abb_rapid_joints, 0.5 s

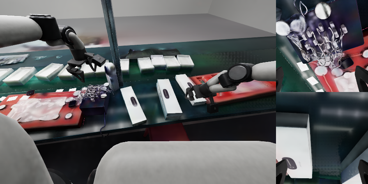R joints -84 65 -99 -103 -78 -27 -16, 452 -250 88, 42 9 -90, -21 98 0, 88. L joints -79 69 -69 -97 0 0 -80, 483 305 214, 0 0 -100, -95 30 0, 89. Torso joints 538. Base. Camera 63 59 519, 70 1 -72, 0 -100 -1
T_ROB_R: MoveAbsJ [-83.8,64.8,-99.4,-102.6,-78.0,-26.7,-15.5], vmax, fine, tool0;
T_ROB_R: g_MoveTo 88.4;
T_ROB_L: MoveAbsJ [-78.6,69.3,-69.1,-97.0,0.3,0.4,-80.2], vmax, fine, tool0;
T_ROB_L: g_MoveTo 89.2;
Set_torso [537.8];
Set_base [0.0,0.0,0.0];

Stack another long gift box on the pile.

T_ROB_R: MoveAbsJ [-78.2,59.9,-89.6,-92.6,-81.2,-35.1,-13.0], vmax, fine, tool0;
T_ROB_R: g_MoveTo 90.0;
